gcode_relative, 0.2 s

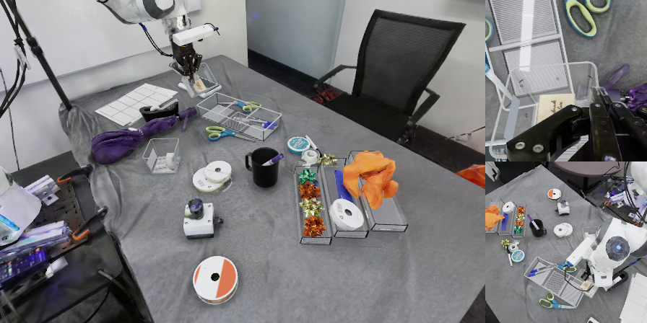R 641 160 180, 2 -16 -99, -99 -10 -1, 3. Camera 269 -715 621, 40 62 -68, 81 -58 -5

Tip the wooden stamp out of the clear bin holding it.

G91 G1 X16.0 Y1.6 Z-4.1 A7.2 B0.1 C3.3 S0.0
